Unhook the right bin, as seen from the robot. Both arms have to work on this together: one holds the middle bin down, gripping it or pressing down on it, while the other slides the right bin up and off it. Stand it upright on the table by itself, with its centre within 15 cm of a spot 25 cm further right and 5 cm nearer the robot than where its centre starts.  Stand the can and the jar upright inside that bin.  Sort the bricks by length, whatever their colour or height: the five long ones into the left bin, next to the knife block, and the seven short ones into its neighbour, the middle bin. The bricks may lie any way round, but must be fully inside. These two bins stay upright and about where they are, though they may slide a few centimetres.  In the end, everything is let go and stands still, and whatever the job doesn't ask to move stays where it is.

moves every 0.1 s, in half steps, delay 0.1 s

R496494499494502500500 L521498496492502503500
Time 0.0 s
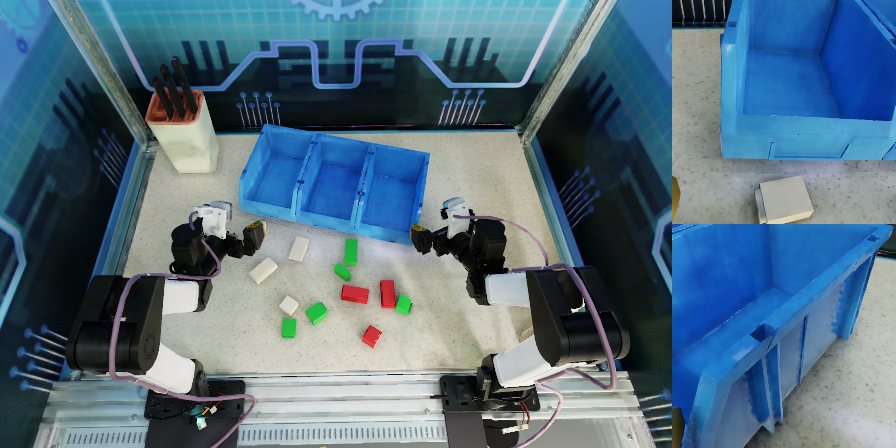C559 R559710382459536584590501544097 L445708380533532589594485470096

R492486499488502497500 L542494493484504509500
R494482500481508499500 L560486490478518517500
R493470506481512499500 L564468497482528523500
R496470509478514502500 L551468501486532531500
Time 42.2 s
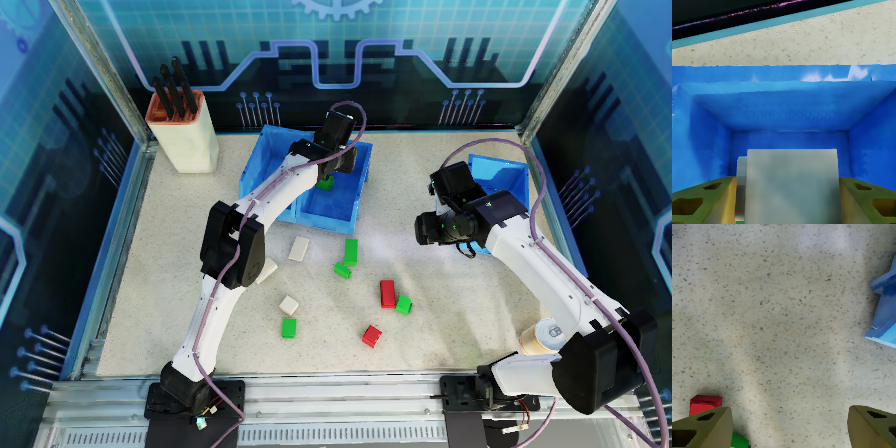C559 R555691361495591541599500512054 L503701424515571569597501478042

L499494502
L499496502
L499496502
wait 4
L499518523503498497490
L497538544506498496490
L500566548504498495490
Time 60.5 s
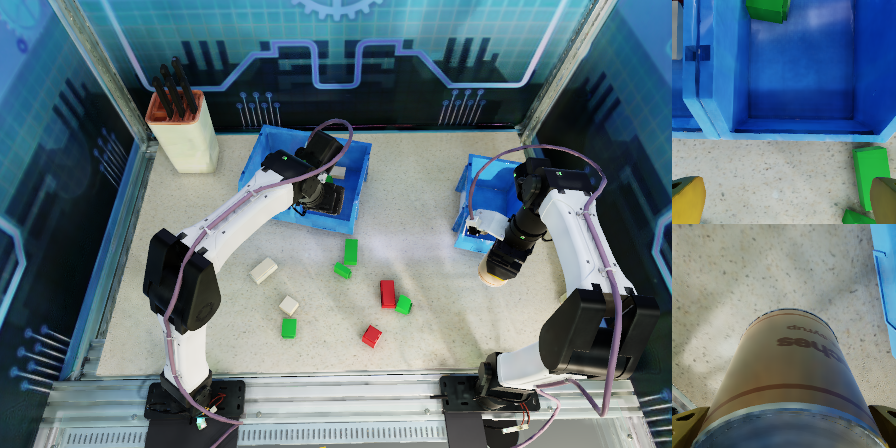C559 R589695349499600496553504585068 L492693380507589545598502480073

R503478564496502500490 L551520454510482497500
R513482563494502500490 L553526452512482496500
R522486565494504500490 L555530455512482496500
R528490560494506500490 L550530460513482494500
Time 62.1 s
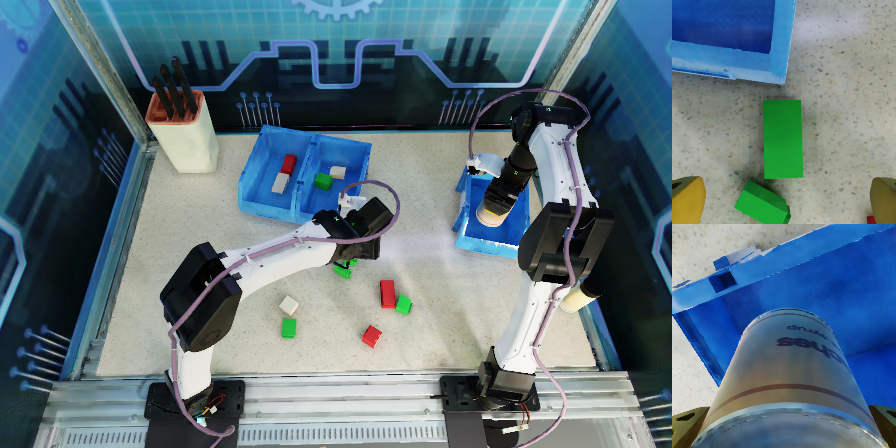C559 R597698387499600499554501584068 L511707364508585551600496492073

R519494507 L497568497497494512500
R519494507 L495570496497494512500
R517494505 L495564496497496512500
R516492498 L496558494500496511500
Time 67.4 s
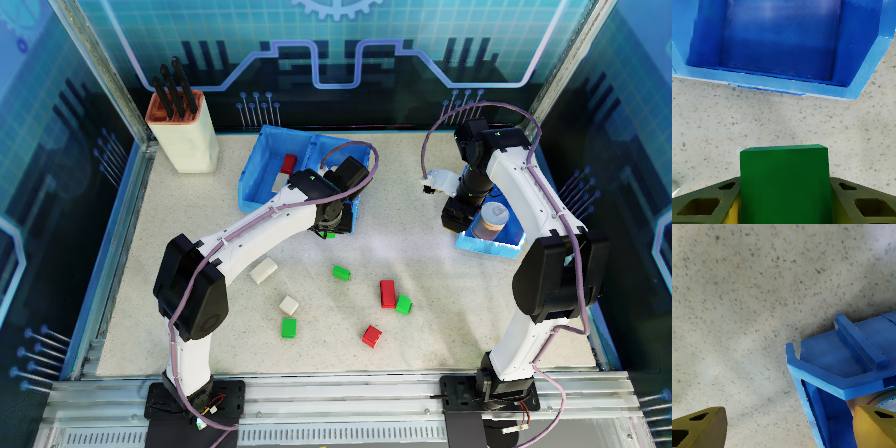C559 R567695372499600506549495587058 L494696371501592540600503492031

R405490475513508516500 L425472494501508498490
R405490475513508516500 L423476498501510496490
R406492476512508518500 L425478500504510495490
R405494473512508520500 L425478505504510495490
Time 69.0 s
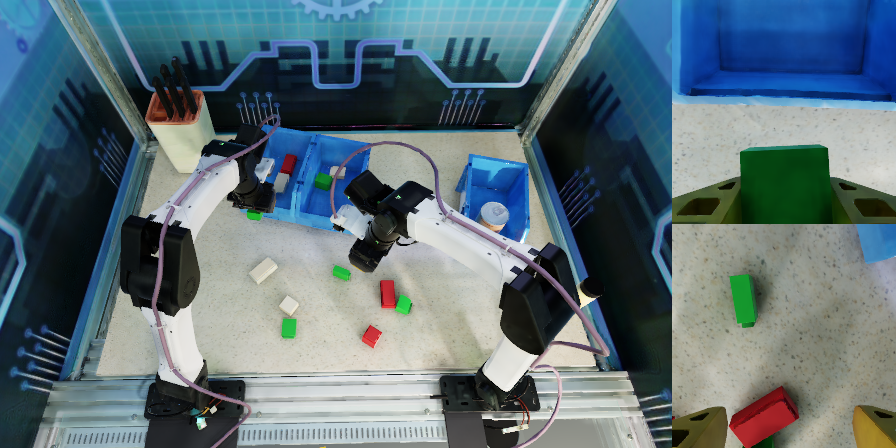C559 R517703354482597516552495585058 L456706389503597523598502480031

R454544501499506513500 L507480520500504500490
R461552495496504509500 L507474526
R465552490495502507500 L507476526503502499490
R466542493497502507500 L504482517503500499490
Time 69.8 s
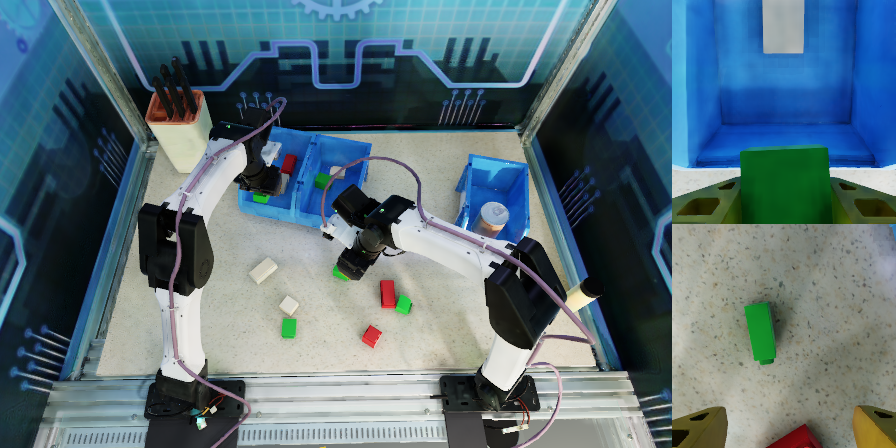C559 R513711353482597515554497584058 L459704398505597526597501477031

R476534490497502507500 L501484509
R475530492497500507500 L501484507
R475524492497500507500 L500486500
R476520495497500507500 L499486493
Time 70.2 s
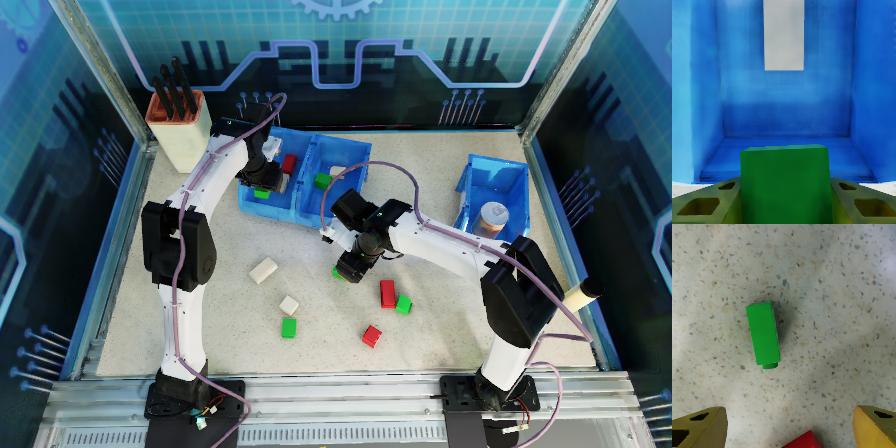C559 R513714353482597515554497584058 L459703400505596526597501477031

R477516493497500507500 L499486493
R477516493497500507500 L499488493
R479516494497500507500 L500488494
R483516493 L500488494
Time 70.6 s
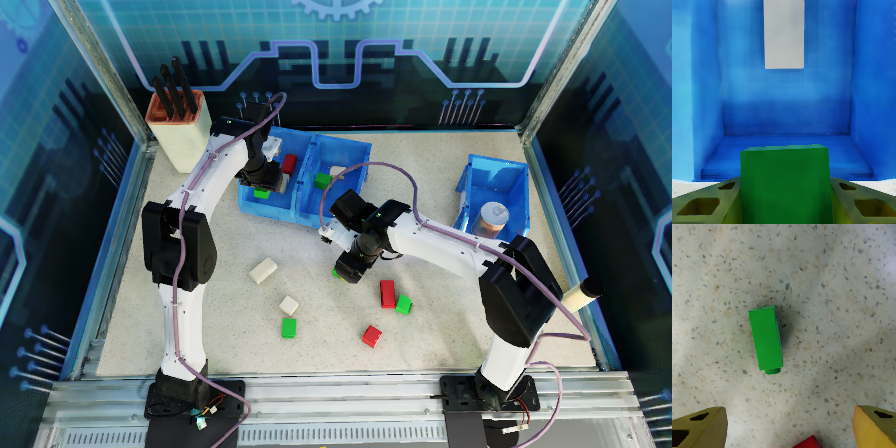C559 R511715352481597514554499584058 L459703399505597526597501477031

R488510497 L500490496
R492502499 L501490498
R496498500 L501490498
L502490501
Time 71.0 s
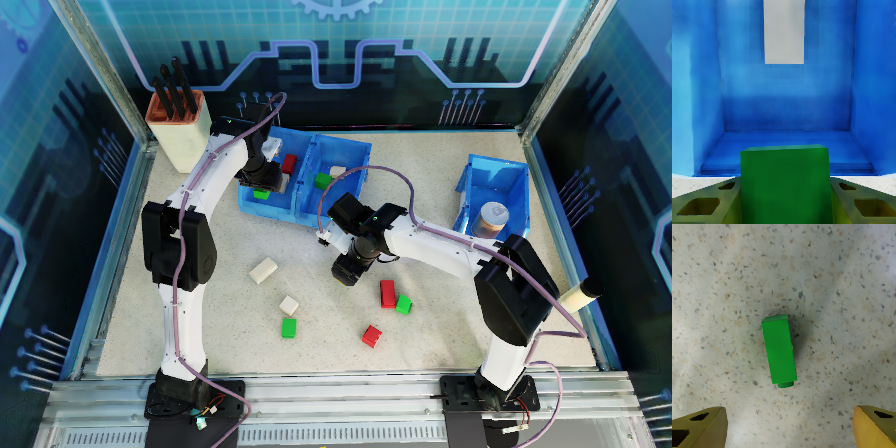C559 R509716352479597513554501584058 L459703399505597525597501477031

L502492501
L502492501
L502492501
L502494501
L500494500
L500494500
L500494500
L500494500
L500494500
L501494498
L501494498
L501494498
L501496498
hold
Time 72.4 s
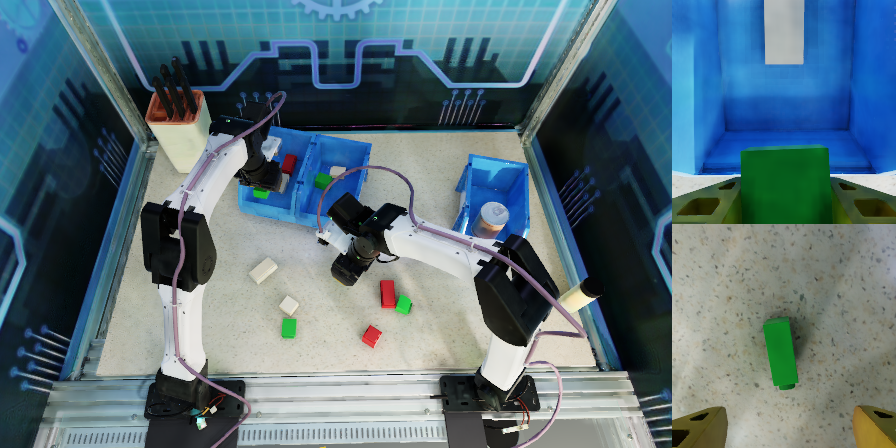C559 R509716352479597513554501584058 L459702399505597526597501477031

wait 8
R488526502502490501500 L505516515
R475552503501480503500 L510530530494500500490
R472574506501474503500 L515548545499500497490
R470584510501472503500 L517574554503500497490
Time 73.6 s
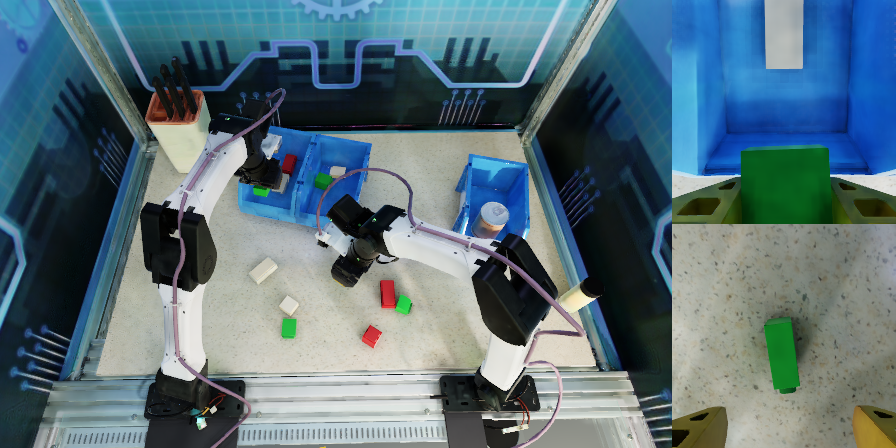C559 R509721352479597512550500587058 L460700402506596528597501477031

R472572510500478504500 L513600537
R472556510502486505500 L512608535
R475542509504490506500 L511612532
R480538507502494505500 L510612530
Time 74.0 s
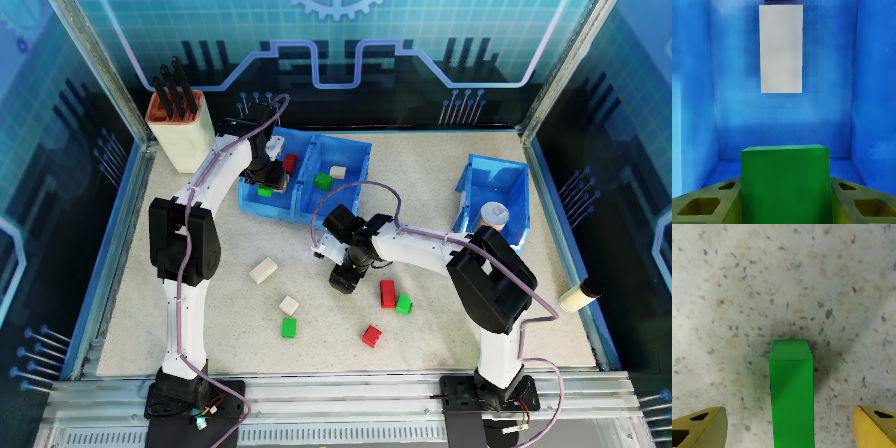C559 R507730352479597510544500590058 L460709404506596527597500477031

R484530502500494504500 L509608527497500501490
R487522501 L507604525
R489516500499496504460 L506596522
R489516500499496504460 L505590515
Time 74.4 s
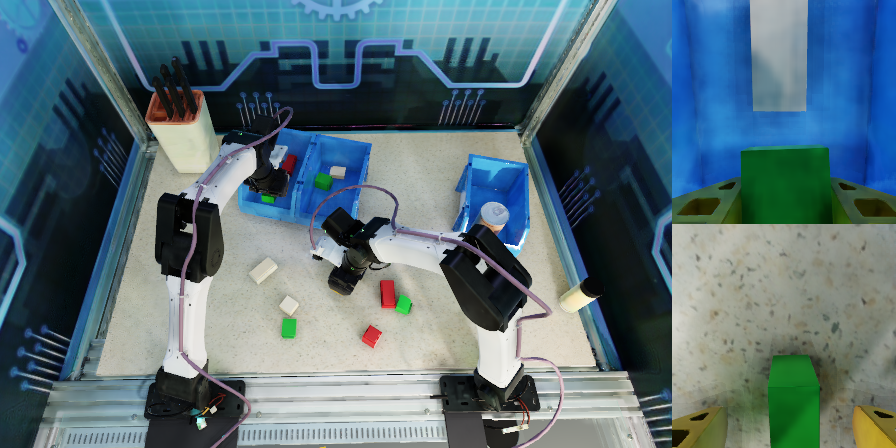C559 R507732352479597510543500590039 L461719406506596527597500477031

R489514500499496504461 L506582513496500500490
R489514500499496502481 L504576512
R493508501499498502486 L504568510495500502514
R497500503499498502486 L503560508495500502513
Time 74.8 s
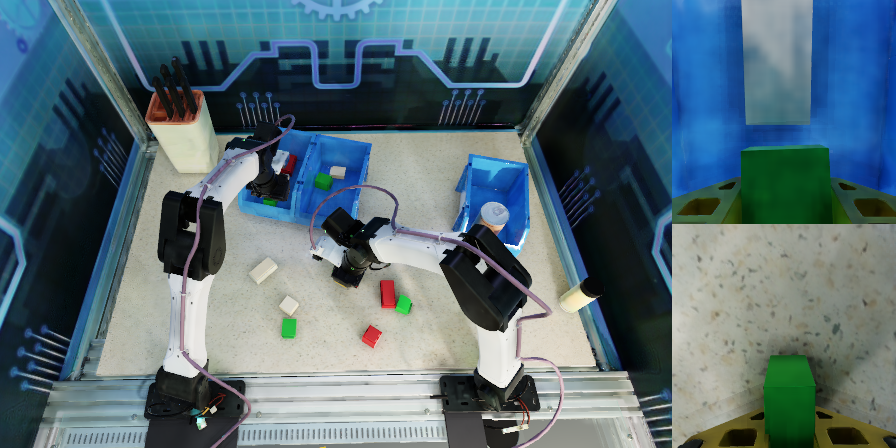C559 R507732352479597510543500590015 L461723406506596527597500477031

R498476499499498502486 L502554505495500502512
R501452496498498499490 L502552505
R503426508501504498490 L499526491495500502500
R502402522507508499490 L496502479493500501500
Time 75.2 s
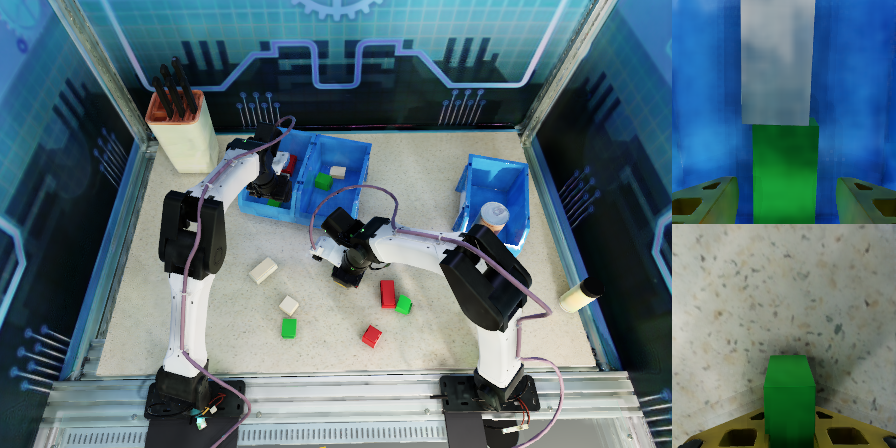C559 R506731352480598508542501591015 L461724406506596526597500477043

R496390533514522501490 L491480468493500501500
R496386537520534504490 L487458463
R498390542524544505490 L483438457
R499394545524550505490 L480422458502500501500
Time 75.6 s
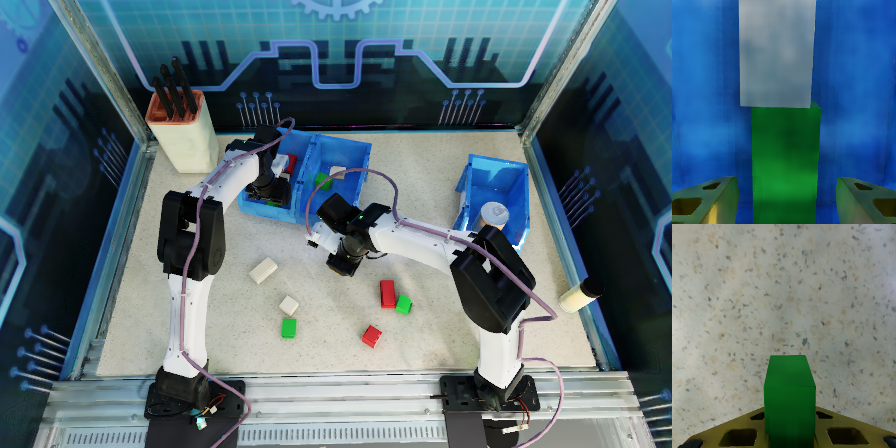C559 R503719357479596516550497586015 L460722403505597524597500477043

R499414551522554504490 L476424458506496500500
R501430556521556502490 L472432461508494501500
R502434561522558504490 L464442462510490502500
R500440565522558504490 L459446468514488501500
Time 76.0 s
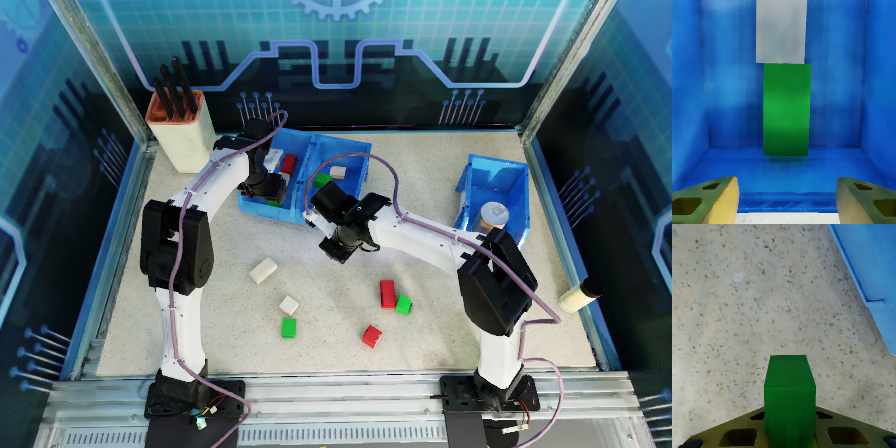C559 R501710364480594529569492572015 L458710397506596529598500479043

R502450570521558506490 L452452464514486501500
R506458576521560506490 L452452468516484502500
R512462582520560508490 L452454470516484502505
R517458593524562510490 L449456471516484502505
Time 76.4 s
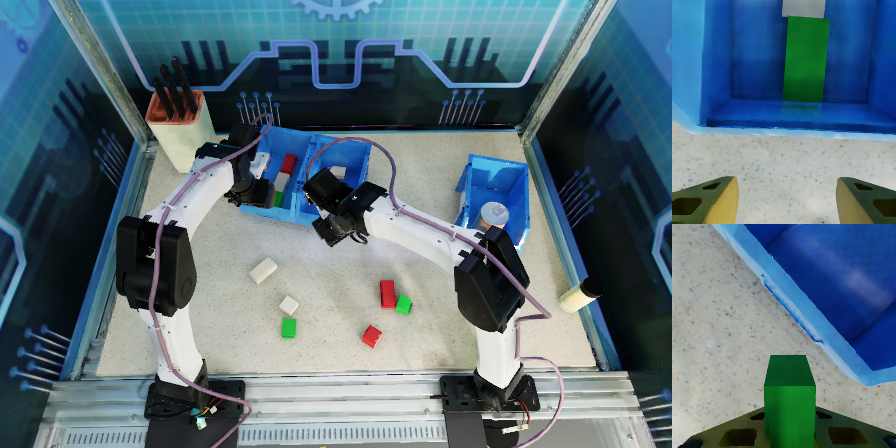C559 R499704373484590541584490553015 L453704389505595531599500484045

R512458600526562515490 L445460470516486502506
R512456606529562518490 L444462469516484504500
R512462606531562519490 L445464470516486504505
R510464605532560521490 L445466470516486504500
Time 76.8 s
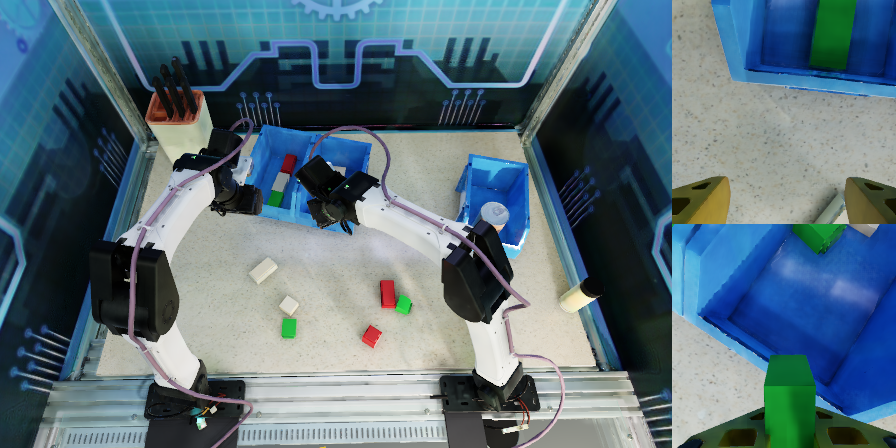C559 R497701384490585552595492531015 L446699381504593535600499490052

R506466597532558523490 L449468467514486503500
R505468590532556523490 L451468466512488503500
R505472584532552523490 L454470469512488503500
R508474576530548523490 L455476471509490504500
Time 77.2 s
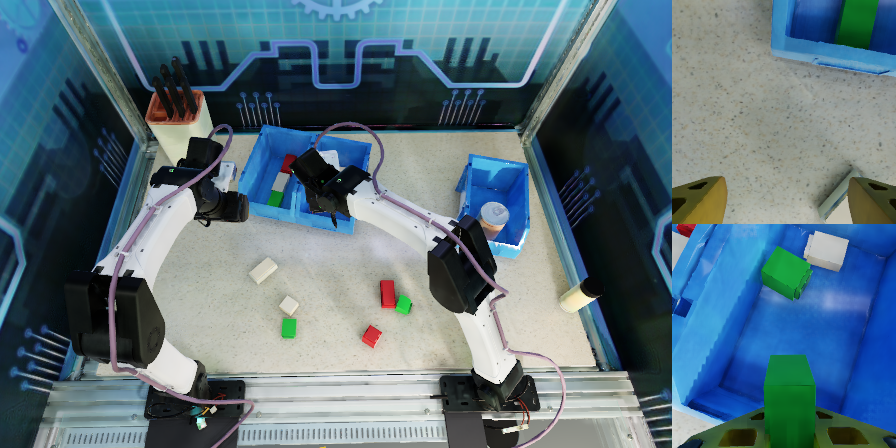C559 R496702394495579561599498510015 L439694375503592540600499496053

R510476571526542521490 L460484476507492503500
R513472559522532515490 L472492484505494504500
R514472557521526513490 L478500485
R517474554520524510490 L480502486
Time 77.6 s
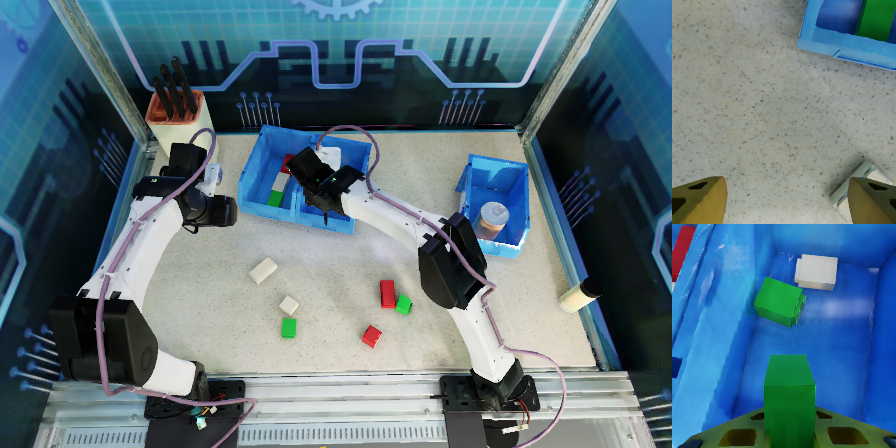C559 R495703398498576565600504499015 L435692371501591542600499500053

R516476556518522509490 L478502485
R517480554516520509490 L477498489
R518480552516518509490 L480498490
R517478550517518507490 L480500490503502503500
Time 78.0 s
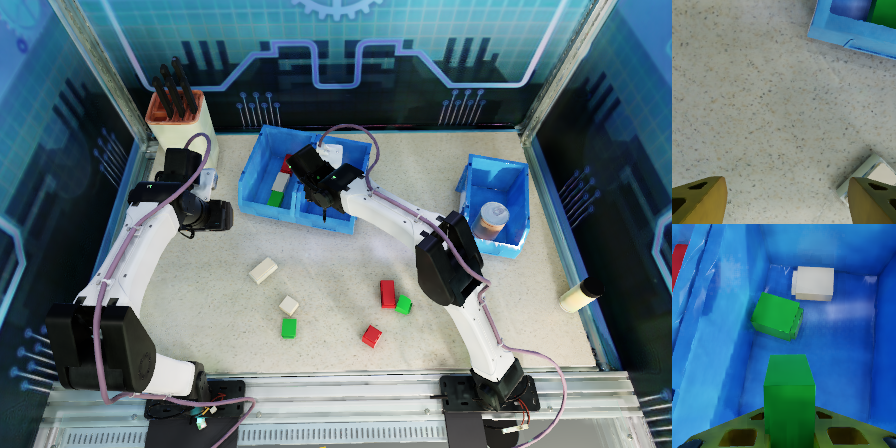C559 R496704402499575566600506495015 L432693369500591542600499503053

R515478549517518507490 L482500491502502505500
R515476545515516506490 L487498495505502504500
R515474538515516506490 L493498497505504504500
R516472536515514506490 L492498499505504504500
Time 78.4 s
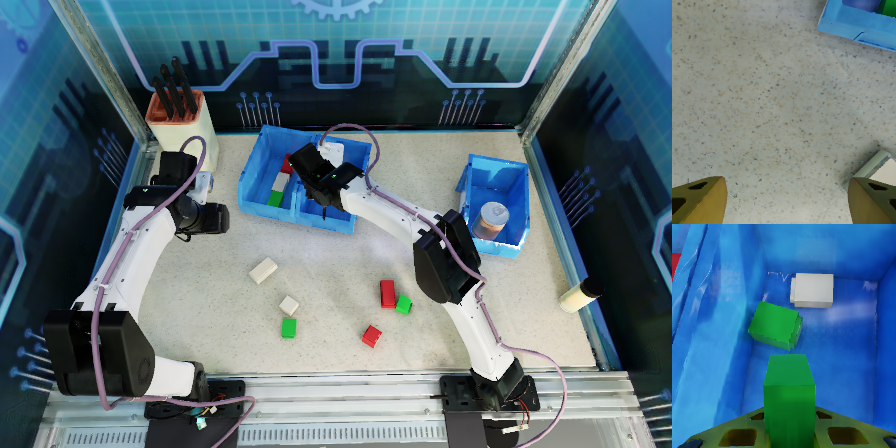C559 R496705403499575567600507494015 L431694367499591541600499504053

R515472534515514506490 L492496503505504504500
R515472534513514505490 L491496505505504504500
R515472532514514503490 L493496506505504504500
R514476529512512503490 L494496504505502504500
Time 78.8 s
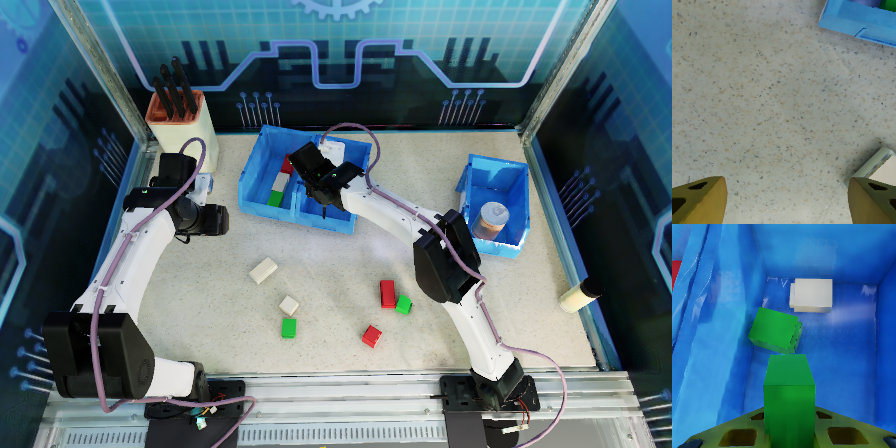C559 R496703406500573569599508491015 L431694367499591541600500503053

R510486517508508501490 L496496505
R503496508 L498496506
L498498506
hold
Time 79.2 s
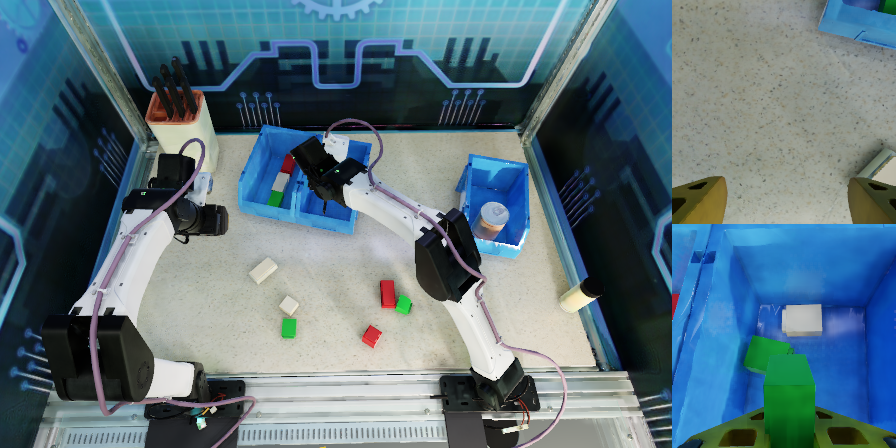C559 R498701408502570571599509488015 L431693367499590543600500502053

hold
hold
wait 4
R510526506495504491490
R524550516491510484490
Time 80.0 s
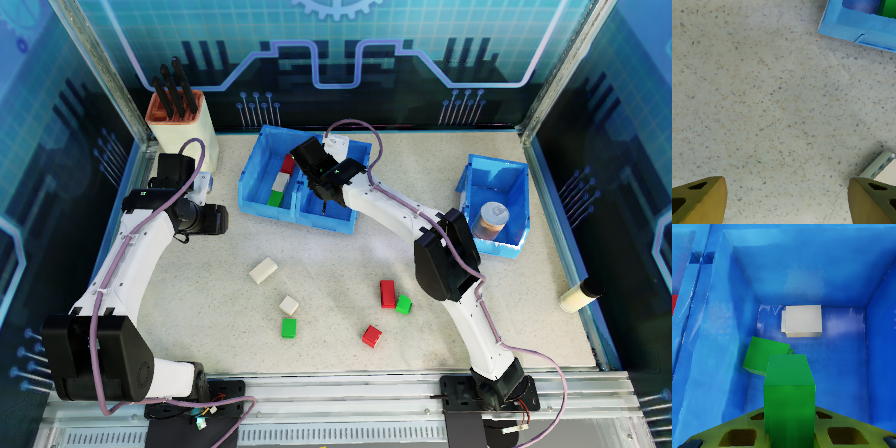C559 R498701409502570572599510488015 L431693367499590543600500502053

R519576512491512479490
R520596497488512476490
R514592491489512478490
R504576491493510484490
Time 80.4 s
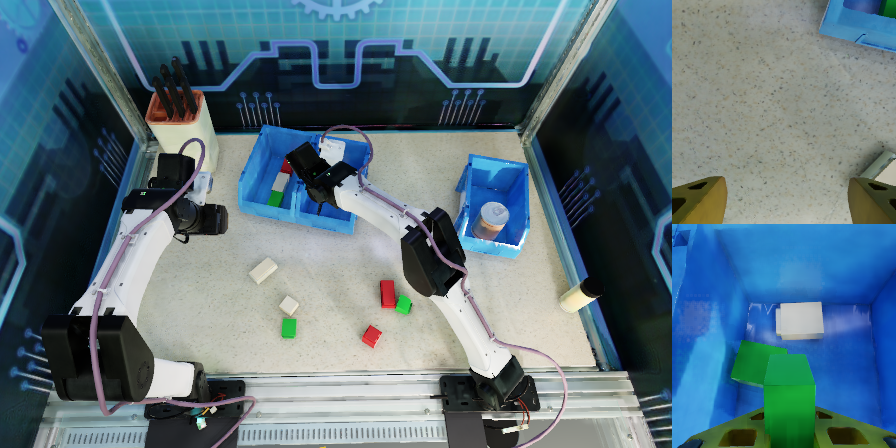C559 R498713412511571570598502482015 L430693367499590543600501502053

R506568500499508491490
R510570502500506496490
R512568503
R517574500497502497490
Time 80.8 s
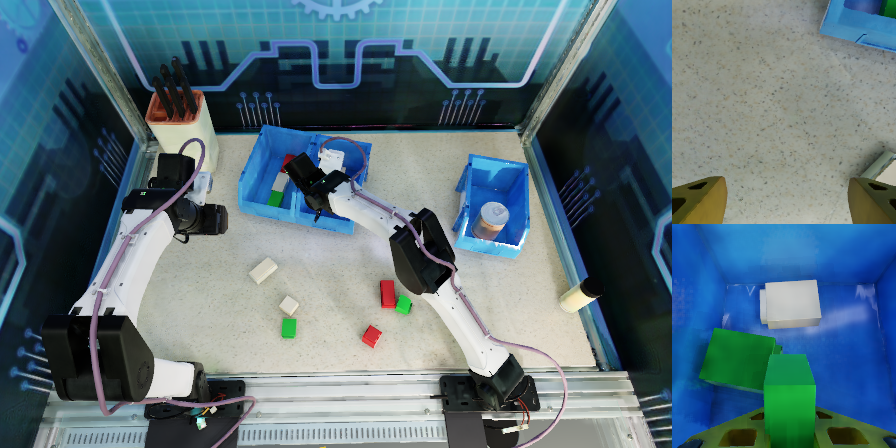C559 R498722413514570570598501480015 L430693367499590543600501502053

R519568497496502494514
R520558497494502493513
R520542497494502493511
R522534494494502493500
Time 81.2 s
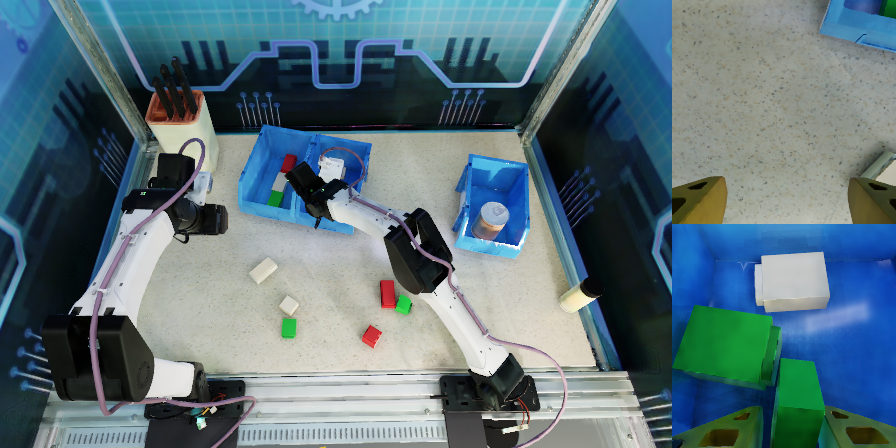C559 R498728413514570570598501479027 L430693367499590543600501502053

R521526491494502493500
R522522487492502493500
R518488466491500490500
R513454445490498487500
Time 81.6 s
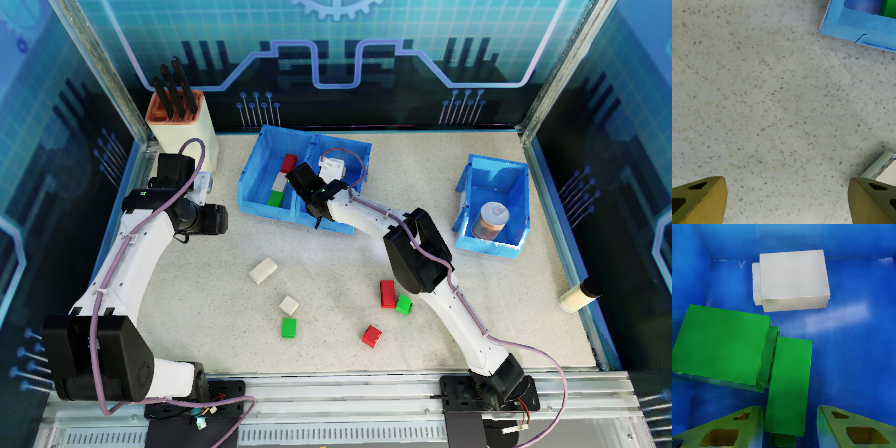C559 R498728413514570570598501479027 L430693367499590543600501502053

R509426439492498488500
R504394441497498492500
R495372442496496499500
R495368442492496503500
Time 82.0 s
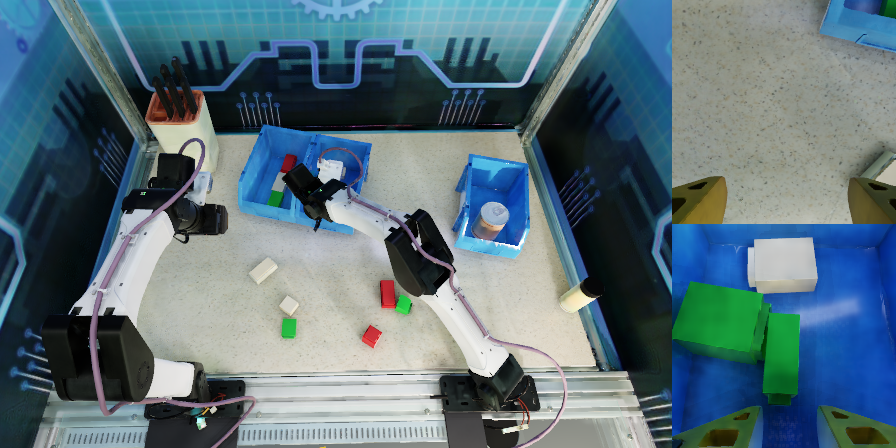C559 R498722407515572568598497481027 L430693367499590543600501502053

R498372439490494504500
R501382434487492506500
R500394420483490506519
R494398413482488508519
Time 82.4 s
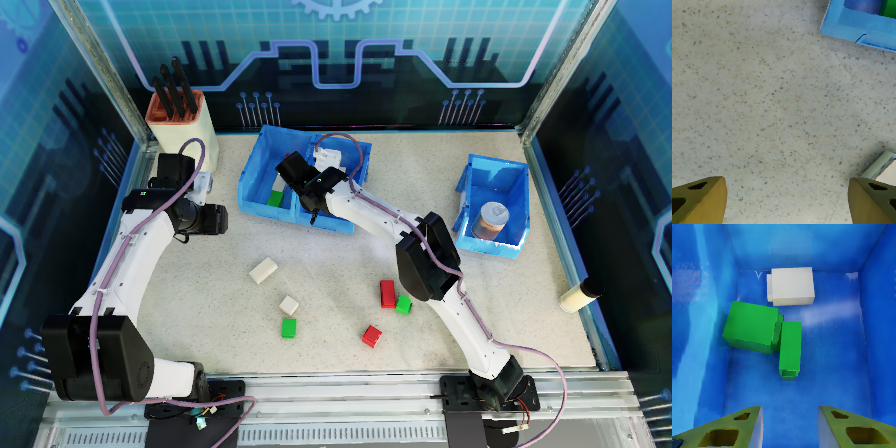C559 R496708403512574567598500482035 L430693367499590543600501502053

R492420400480488507524
R496440391477488504514
R496454386477488504522
R500468382476488501516
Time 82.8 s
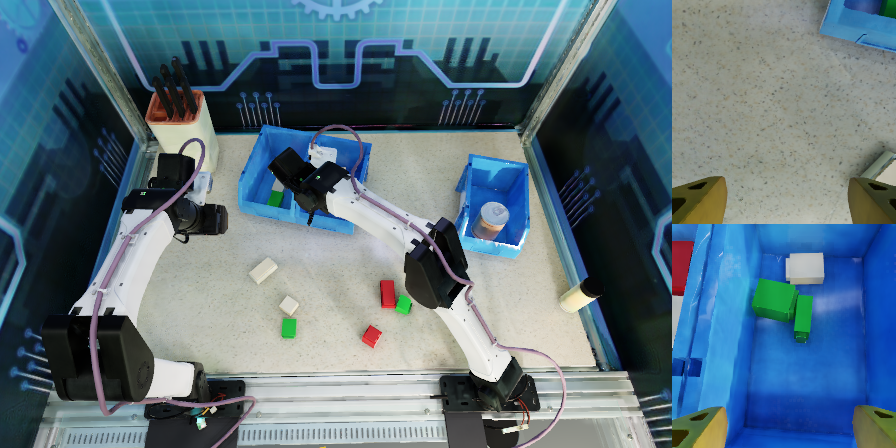C559 R492698392505577563599504487066 L430693367499590543600501502053

R502478380474490500508
R502480380474490500500
R504480381474492500500
R506480382475492499500
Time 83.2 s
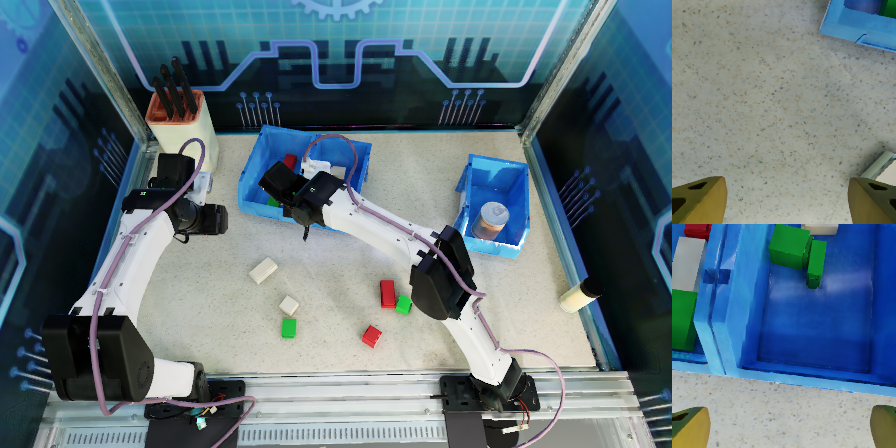C559 R488697378501582557600505492074 L430693367499590543600501502053

R509482381477492499500
R511486382475492497500
R513488380475494497500
R513488380475494497500
